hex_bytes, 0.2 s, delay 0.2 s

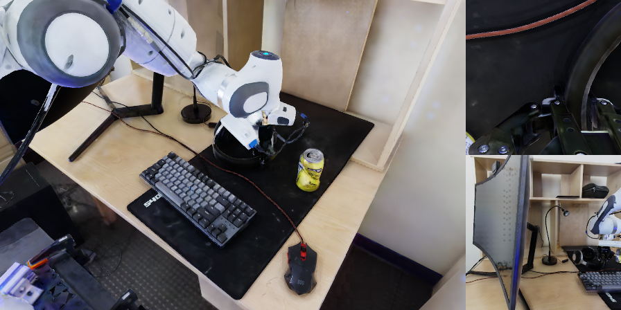R 74 617 675, 0 100 0, -51 0 86, 24. Camera 638, -1 66 75, 100 2 0

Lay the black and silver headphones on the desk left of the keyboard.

7FD7FC8027FB801800FFE
